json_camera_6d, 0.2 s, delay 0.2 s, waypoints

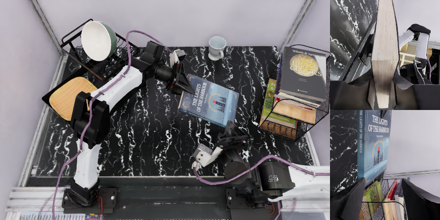R 189 65 778, -32 -73 60, 28 -68 -68, 60. L 95 -67 889, 94 30 18, 29 -38 -88, 18. Camera 975, -1 -50 -86
{"right": {"position": [0.189, 0.065, 0.778], "rotation": [-0.906, 0.054, -0.420, 0.276, -0.676, -0.683], "gripper": 0.060}, "left": {"position": [0.095, -0.067, 0.889], "rotation": [0.200, -0.873, 0.444, 0.288, -0.381, -0.879], "gripper": 0.018}}

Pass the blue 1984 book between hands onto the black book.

{"right": {"position": [0.192, 0.056, 0.763], "rotation": [-0.894, 0.132, -0.428, 0.279, -0.583, -0.763], "gripper": 0.060}, "left": {"position": [0.113, -0.084, 0.859], "rotation": [0.224, -0.783, 0.580, 0.287, -0.516, -0.807], "gripper": 0.000}}
